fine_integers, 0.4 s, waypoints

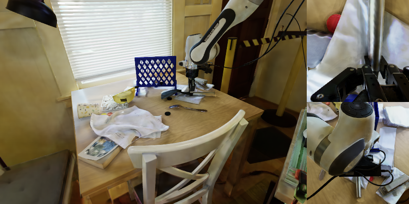R 615 -53 25, 0 0 -100, -66 75 0, 20. Camera 132 741 470, 64 -60 -48, -71 -70 -6
61514,-5285,2476,-11064,29393,-29,2007

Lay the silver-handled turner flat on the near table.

56635,-3467,7738,-11595,29245,-10,39
